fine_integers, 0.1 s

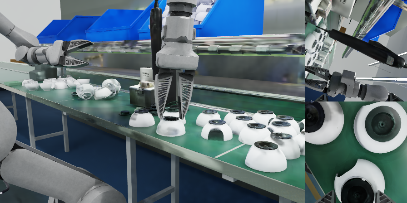R 419 -250 53, -10 2 -99, 86 -50 -10, 47. L 430 188 201, 30 -95 5, 38 17 91, 69. Camera -73 -722 224, 66 73 -20, 74 -67 -1
41910,-25026,5293,-26633,-15270,1254,4743,42995,18819,20096,14216,5501,-943,6947

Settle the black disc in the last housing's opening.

42323,-24879,5389,-26662,-15289,1115,4111,42991,18823,20088,14238,5503,-945,6975
